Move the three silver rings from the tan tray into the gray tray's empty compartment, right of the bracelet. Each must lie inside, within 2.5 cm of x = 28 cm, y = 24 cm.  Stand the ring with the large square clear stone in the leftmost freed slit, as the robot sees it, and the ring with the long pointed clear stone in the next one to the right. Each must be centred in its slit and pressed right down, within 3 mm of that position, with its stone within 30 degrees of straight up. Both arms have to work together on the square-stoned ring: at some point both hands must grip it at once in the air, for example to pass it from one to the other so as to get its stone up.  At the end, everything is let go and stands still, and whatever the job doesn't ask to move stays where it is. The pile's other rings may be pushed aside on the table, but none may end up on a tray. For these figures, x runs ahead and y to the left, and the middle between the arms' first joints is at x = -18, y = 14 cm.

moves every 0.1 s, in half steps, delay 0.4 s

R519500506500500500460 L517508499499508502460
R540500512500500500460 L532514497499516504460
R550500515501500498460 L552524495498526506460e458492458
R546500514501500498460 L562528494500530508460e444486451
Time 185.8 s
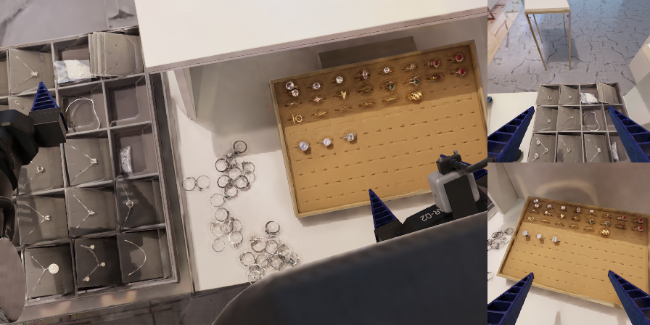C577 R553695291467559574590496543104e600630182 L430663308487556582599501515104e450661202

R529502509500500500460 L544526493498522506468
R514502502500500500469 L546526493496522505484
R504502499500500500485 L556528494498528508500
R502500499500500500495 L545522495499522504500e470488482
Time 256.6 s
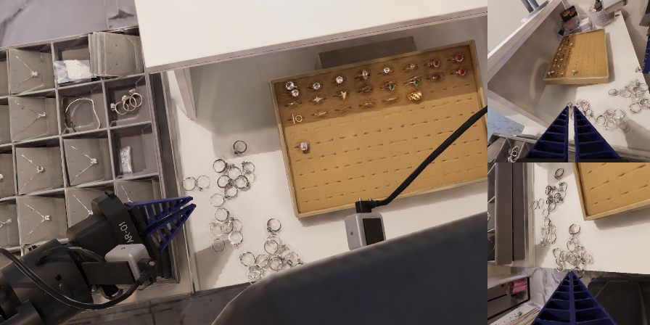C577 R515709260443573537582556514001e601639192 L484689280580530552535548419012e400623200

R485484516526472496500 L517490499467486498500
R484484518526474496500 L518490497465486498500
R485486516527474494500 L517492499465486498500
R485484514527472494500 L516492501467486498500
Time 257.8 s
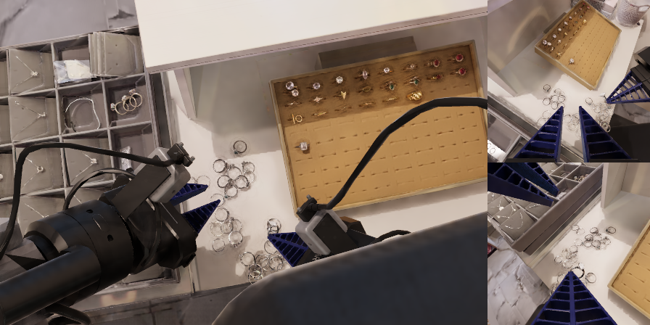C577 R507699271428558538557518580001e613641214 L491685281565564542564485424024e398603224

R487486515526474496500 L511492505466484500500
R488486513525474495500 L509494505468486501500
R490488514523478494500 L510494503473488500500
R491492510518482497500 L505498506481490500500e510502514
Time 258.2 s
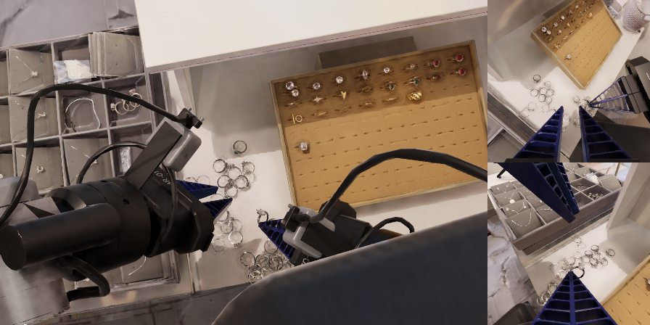C577 R504696274423553535540499591001e616641224 L495683281562572531571466438024e402596234

R494496505511488497500e505492531 L505504504489496501500e506512508
R497498503507494498500 L508508500494498500500
R497498503504494499500 L509510499494498498500
R497498503504494499500 L509510499494498498500
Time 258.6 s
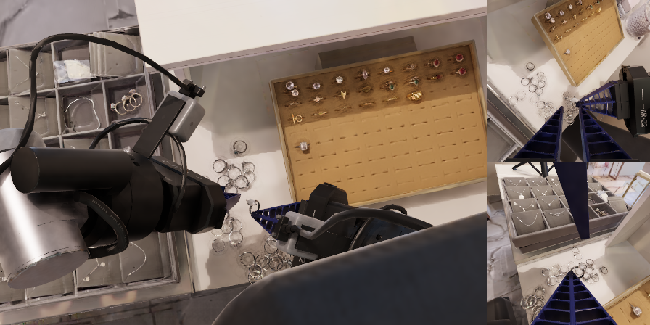C577 R501693277419550530523480595001e618639234 L497682282559578520577454456024e407591241

R499498504507494498500 L506512500496496501500
L504508499
L502504499
hold
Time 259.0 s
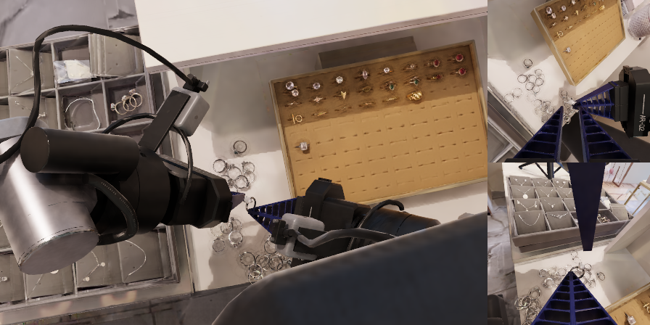C577 R501692278418550529519477595001e619638238 L498683281559579518577452459024e408593242

hold
hold
hold
L502510499498500501500
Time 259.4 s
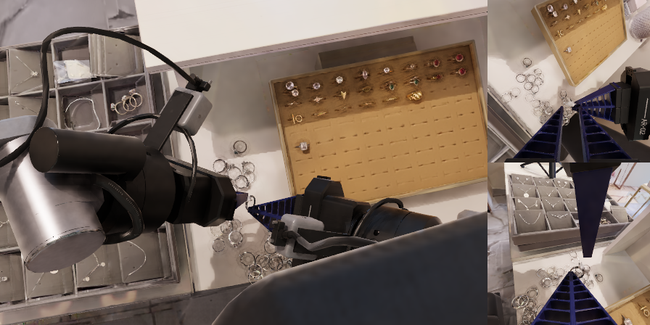C577 R501692278418550528517475595001e619638239 L499684282558579518578451461024e409594243

L507516498
L507516498498498501500
L503510497
L504508499498498499500
L504512499496498501500
L505514497
L502508499
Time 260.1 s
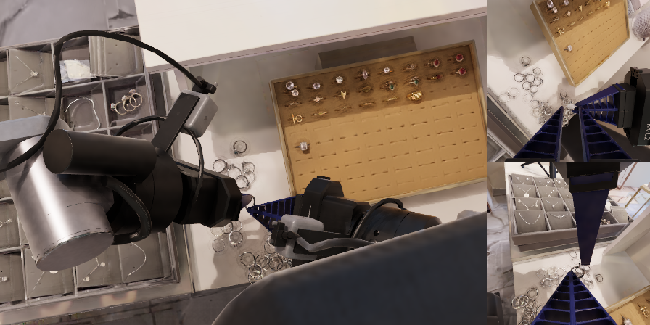C577 R500692278418550528517474595001e619638239 L500686281558580517579451462024e410595245

L502506499
L504506499
L502506499
hold
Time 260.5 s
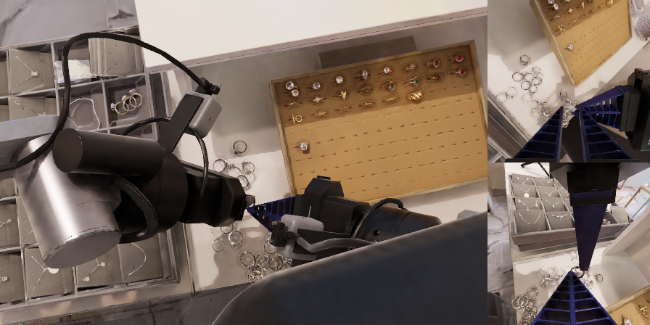C577 R501692278418550528517474595001e619638239 L501688281557580516579451463024e411596246

hold
hold
hold
hold
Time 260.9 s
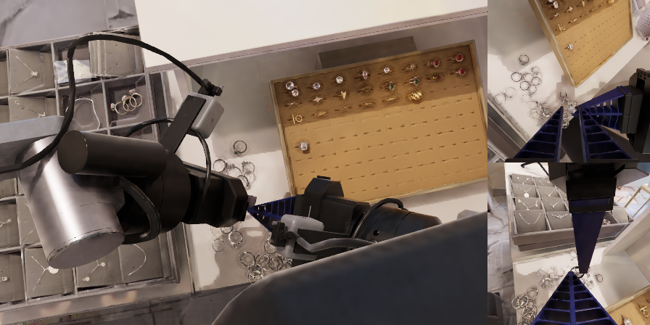C577 R501692278418550528517474595001e619638239 L501689281557581516579451463024e412597246

L501500498498498499477
L501500498498498499477
L498500499499500502487
L500500500499500502487
L500500500500500500487
hold
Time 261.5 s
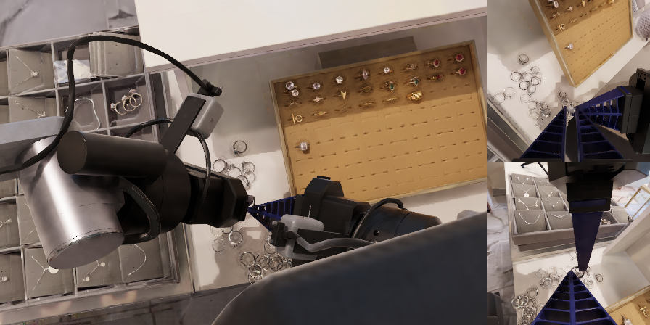C577 R501692278418550528517474595001e619638239 L501689281557580516579451464014e412597246

hold
hold
hold
hold
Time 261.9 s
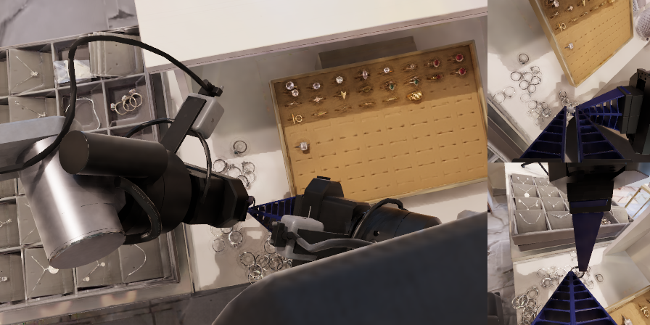C577 R501692278418550528517474595001e619638239 L501689281557581516579451464014e412597247

hold
R500500500500500500514
R500500500500500500509
R500500500500500500505
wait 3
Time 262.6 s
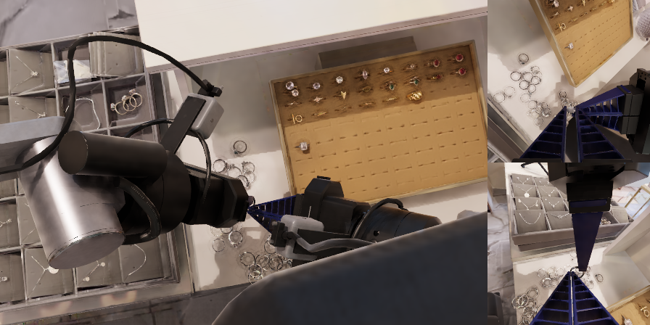C577 R501692278418550528517474595007e619638239 L501689281557581516579451464014e412597246

hold
R518490497
R536480492
R551484503 L505502504504506501490
R562490517 L510504507509510505490
R560496523 L512504508509510505490
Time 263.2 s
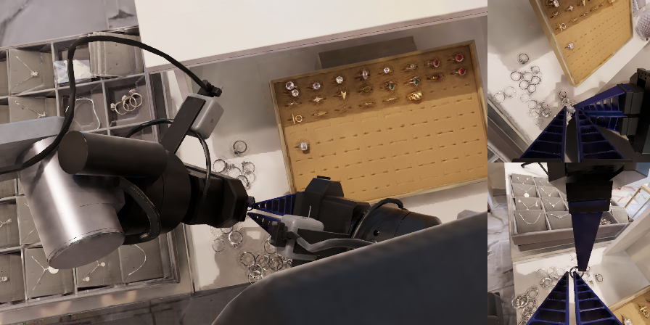C577 R501692278418550528517474595008e620636239 L501689281557581516579451464014e412597247

R560500523 L518504510511514504490
R563500526 L521506515517520505490
R561502525 L521506515517518505490
R561502525 L521506515517518507490
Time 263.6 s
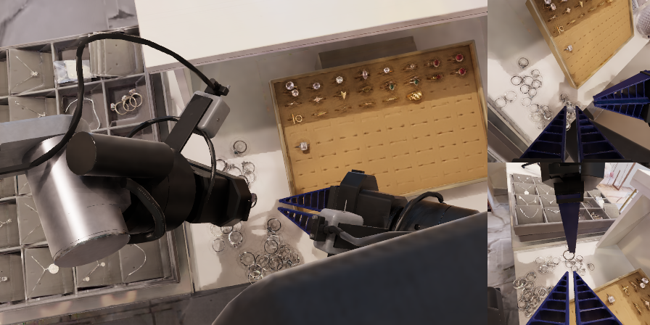C577 R512689280418549528517474595008e627626240 L503689282556581517579453459014e413597248

R567502527 L523508515517520507490
R563502526 L523506515515520505490
R563502526 L520506517517518507490
R567500529 L523506520519520508490
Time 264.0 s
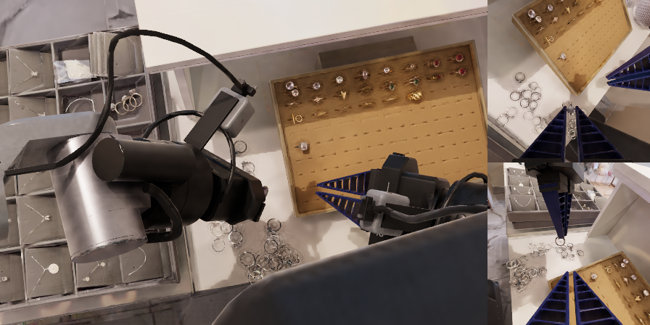C577 R523688284417549528517474595008e632614242 L506690285556581519574461445014e416598251

R561502527 L523504513515518505490e517514512
R550502522 L524506518519522506490e520516510
R545502518 L529508521523526507490
R528502511 L535508523524528510490
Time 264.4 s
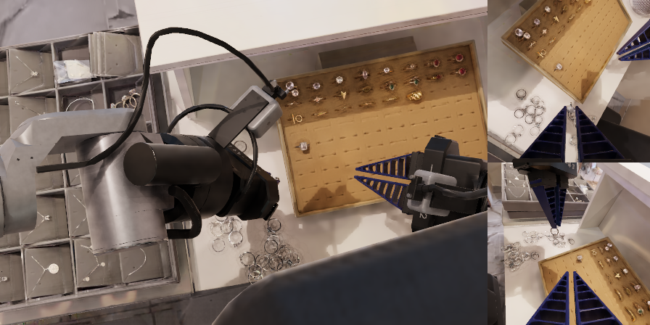C577 R536688290417549528516474595008e635604244 L511692288555581521567472431014e421600254

R510502503 L532510524524528510490
L533510523524528510490
L530510524524528510490
L533508523525528508490
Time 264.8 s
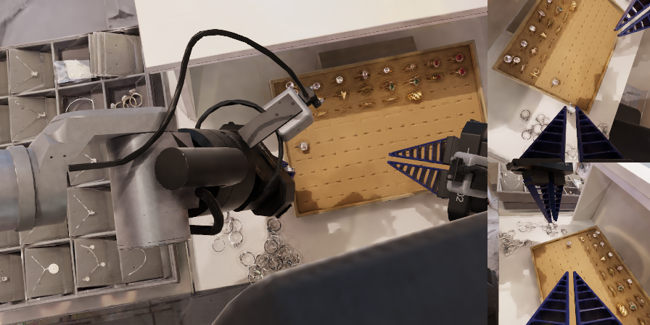C577 R546688294418549528516474595008e635598246 L516693292554581523555486418014e426602257

L530510524525528508490e527518508
L519506512515516507490e516518503
L517504512511512504490
L521504513515516505490
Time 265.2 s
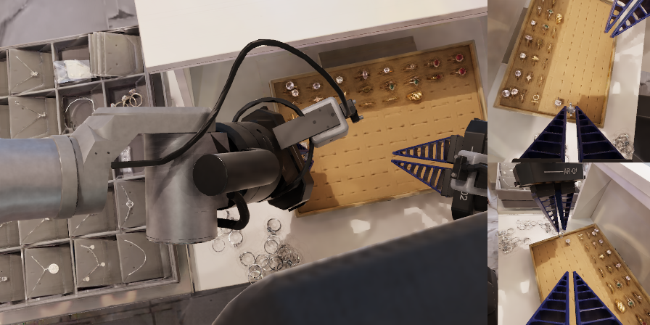C577 R546688294418550528517474595008e635597246 L523695296554580526538505408014e432604261

L519506512515516507490
L512504508509510505490
L506506508506506502490
L505510506504506501490
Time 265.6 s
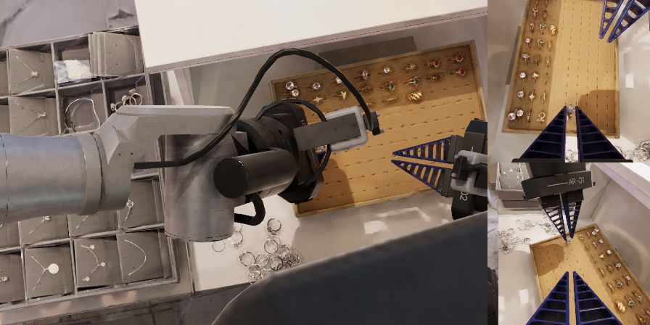C577 R546688294418550528517474595008e635597246 L527697300555579529525518405014e436606262

L505512506
L505510504502504501490e501518496
L505510506e499520496
L505510504502502501490
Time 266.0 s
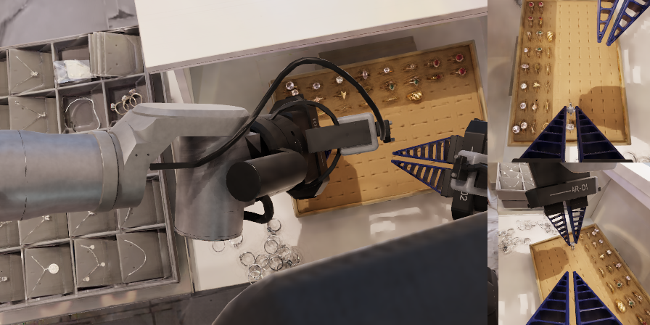C577 R546688294418550528517474595008e635597246 L529698301555578530518524405014e439607263

L503504503
hold
hold
hold
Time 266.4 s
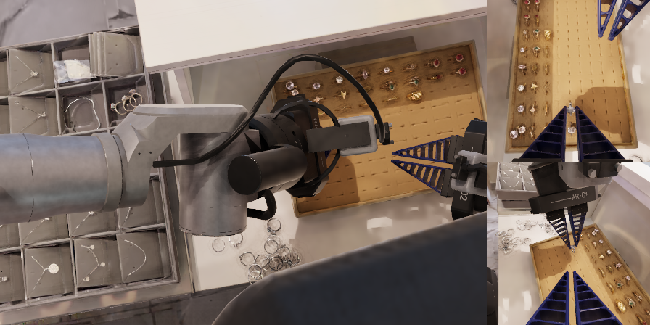C577 R546688294418550528517474595008e635597246 L530700302555578530515526405014e440609263

hold
L502506501504498507490
L502510501506494514490
L507508496503496509490
L504506499
L499508502
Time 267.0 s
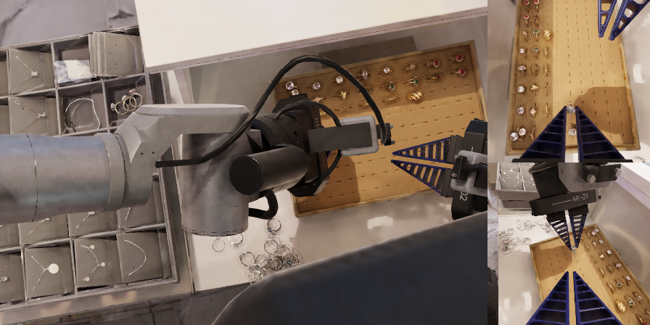C577 R546688294418550528517474595008e635597246 L530701303554578531515527405014e440610263

L499510502
L500510500
L499510502
L499508502
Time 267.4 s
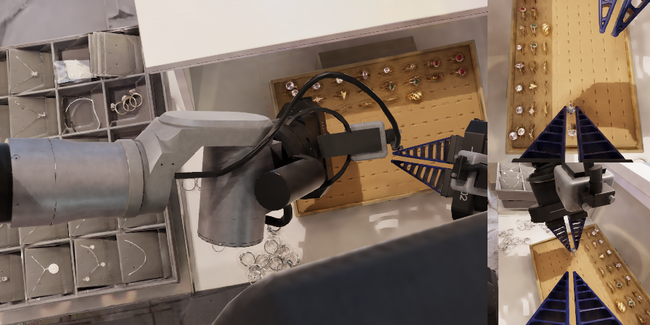C577 R546688294418550528517474595008e635597246 L530702303549581534515530406014e443612263

L499508502
L499506502
L500504500
L500504500
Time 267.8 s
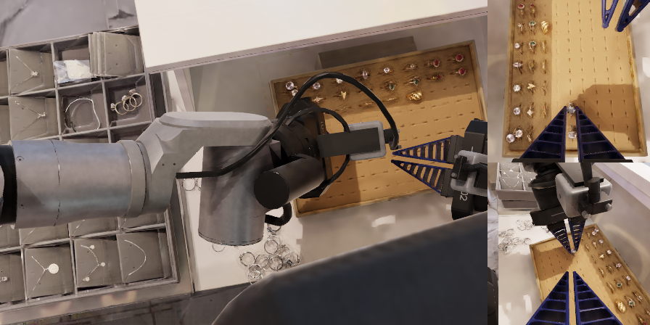C577 R546688294418550528517474595008e635597246 L530704303549580534515530406014e443613263

L500504500
L500506500
L500506500
L498508499
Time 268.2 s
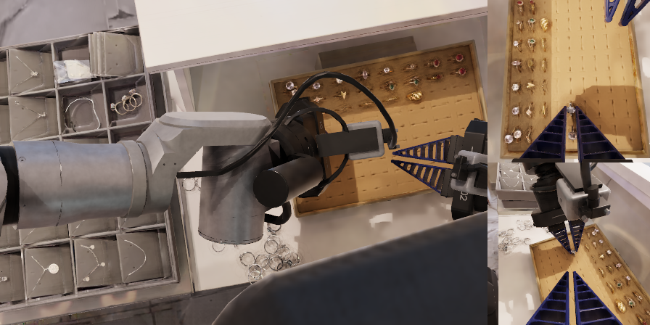C577 R546688294418550528517474595008e635597246 L530705304549581534515530406014e444613263

L500500500
hold
hold
hold
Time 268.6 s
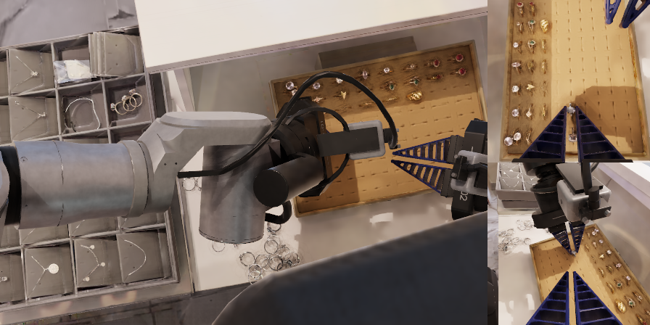C577 R546688294418550528517474595008e635597246 L530705304549580534515530406014e444614263

hold
hold
hold
L498500499
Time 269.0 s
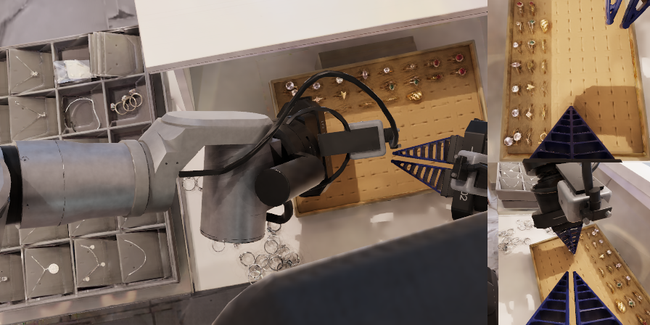C577 R546688294418550528517474595008e635597246 L530705304549580534515530406000e444614263

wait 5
L498502499501500498526
L500502500501500498526
L501502498500500500518
hold
hold
hold
hold
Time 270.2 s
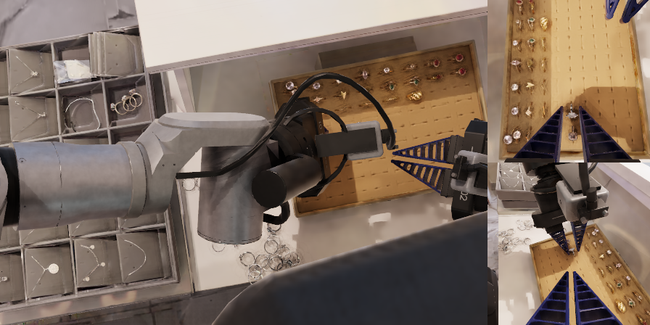C577 R546688294418550528517474595008e635597246 L530705304549580534515530406025e444614263

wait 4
L494500498
L489500496
L486500498
L489502496
L492504498
L494504500
